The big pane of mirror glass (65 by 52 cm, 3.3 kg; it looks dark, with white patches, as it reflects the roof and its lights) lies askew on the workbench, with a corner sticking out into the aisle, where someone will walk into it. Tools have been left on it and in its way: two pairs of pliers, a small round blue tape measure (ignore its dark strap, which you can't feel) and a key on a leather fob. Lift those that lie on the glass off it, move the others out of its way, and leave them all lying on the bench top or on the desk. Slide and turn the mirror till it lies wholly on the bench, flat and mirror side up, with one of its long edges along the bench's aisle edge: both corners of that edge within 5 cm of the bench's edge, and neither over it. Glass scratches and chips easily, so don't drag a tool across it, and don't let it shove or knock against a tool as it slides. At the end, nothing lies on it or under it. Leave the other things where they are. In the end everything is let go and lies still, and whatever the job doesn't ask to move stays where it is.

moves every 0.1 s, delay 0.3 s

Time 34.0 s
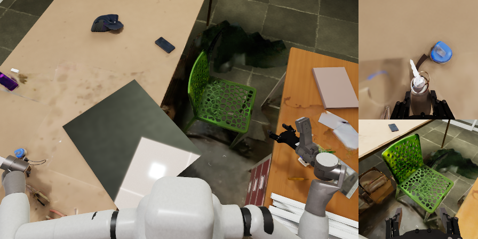C567 R611735341467556576592500540070e617731218 L295789299450585518531499595037e373698232

L497515494497501502490
L498508496498500501516
L499503497498500500516
L499500499499500500514
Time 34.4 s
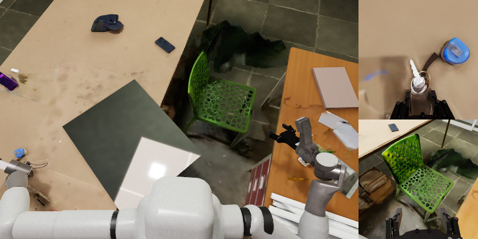C567 R611735341467556576592500540070e617731218 L294798298450585517530499595037e372694240

hold
hold
hold
hold
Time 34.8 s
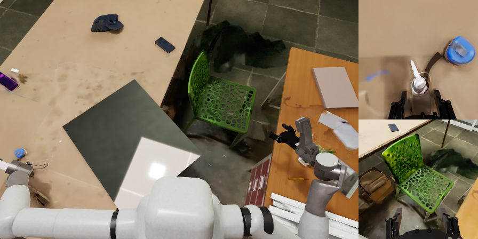C567 R611735341467556576592500540070e617731218 L294799297449585516530500595052e372694241

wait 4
R496503500500498500500 L500495500
R492505500500497501500 L500489500
R488509500500496501500 L501481502
R487511501501495501500 L502475504
R474519501501490502494 L511472509504501500500
R464527501501485503494 L519471513505503501500
